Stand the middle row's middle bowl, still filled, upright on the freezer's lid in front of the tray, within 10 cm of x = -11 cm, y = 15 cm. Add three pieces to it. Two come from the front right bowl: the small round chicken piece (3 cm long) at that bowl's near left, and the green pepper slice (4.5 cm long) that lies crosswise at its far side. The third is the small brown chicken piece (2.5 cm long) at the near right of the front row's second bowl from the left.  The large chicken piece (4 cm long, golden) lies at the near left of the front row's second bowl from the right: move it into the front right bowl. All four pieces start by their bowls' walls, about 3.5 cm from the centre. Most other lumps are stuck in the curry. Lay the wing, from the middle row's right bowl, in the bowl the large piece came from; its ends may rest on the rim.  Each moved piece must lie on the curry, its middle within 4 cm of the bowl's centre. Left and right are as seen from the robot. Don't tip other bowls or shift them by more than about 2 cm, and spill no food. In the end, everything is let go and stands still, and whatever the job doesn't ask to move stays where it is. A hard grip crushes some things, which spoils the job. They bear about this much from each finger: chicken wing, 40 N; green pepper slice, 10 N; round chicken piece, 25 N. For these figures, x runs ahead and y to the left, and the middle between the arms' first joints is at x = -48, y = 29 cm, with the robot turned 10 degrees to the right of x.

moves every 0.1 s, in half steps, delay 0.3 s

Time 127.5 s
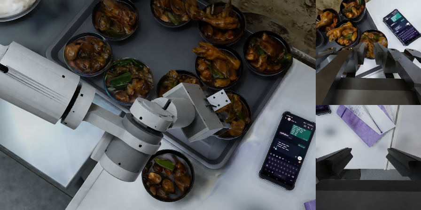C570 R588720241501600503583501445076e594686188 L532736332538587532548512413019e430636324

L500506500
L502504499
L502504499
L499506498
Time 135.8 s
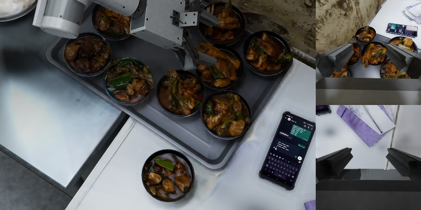C570 R588720241501600503583501445076e594686188 L531729366571570502490512401072e400635362

L499508503
L499506503
L501506502
L501506502
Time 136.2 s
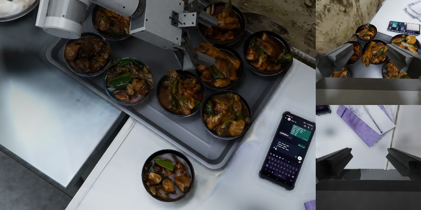C570 R588720241501600503583501445076e594686188 L531731367571571502490512401072e400637361

L498506501
L498506501
L501506502
L501504502
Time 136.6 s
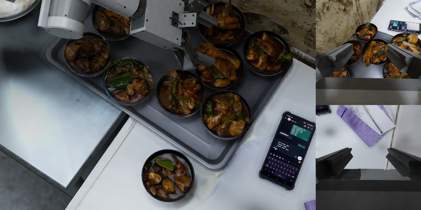C570 R588720241501600503583501445076e594686188 L531732367571571502490512401072e400638361

L500504500
L499504503
L499504503
L500506500
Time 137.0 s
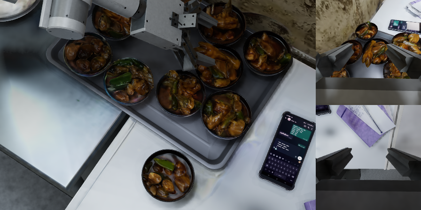C570 R588720241501600503583501445076e594686188 L531733367571571502490512401072e400639361

L500506500
L501504502
L499504503
L500504500
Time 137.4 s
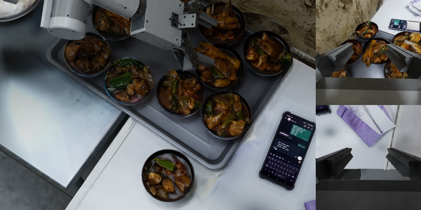C570 R588720241501600503583501445076e594686188 L531735368571571502490512401072e401640361

hold
hold
hold
hold
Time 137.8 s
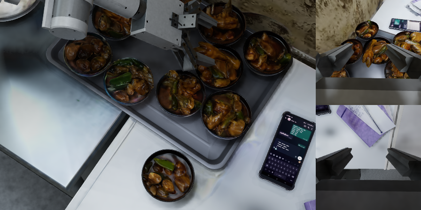C570 R588720241501600503583501445076e594686188 L531735368571570502490512401072e401641360

L499504503500500500480
L497508507500500500480
L496508505500500500485
L498506504
L499506503
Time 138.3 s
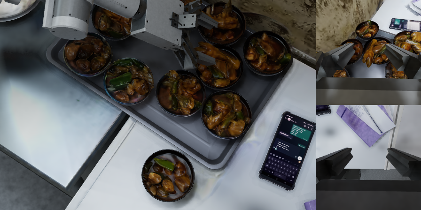C570 R588720241501600503583501445076e594686188 L531736369571570502490512401051e401641360

L499506503
L499506503
L498504504
L497504502
